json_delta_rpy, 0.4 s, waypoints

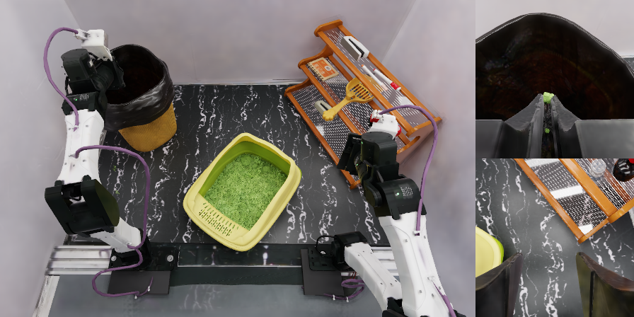R 221 -310 273, 83 -18 -53, -22 -98 0, 55. L 474 367 345, 96 -4 -26, -3 -100 3, 9. Camera -185 3 956, 50 1 -86, 1 -100 -1

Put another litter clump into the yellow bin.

{"right": {"position": {"x": 0.0, "y": 0.1, "z": -0.1}, "rotation": {"roll": 0.0, "pitch": 0.1, "yaw": 0.1}}, "left": {"position": {"x": 8.0, "y": 1.3, "z": 21.1}, "rotation": {"roll": 2.1, "pitch": -4.7, "yaw": -2.1}, "grip": 0.02}}
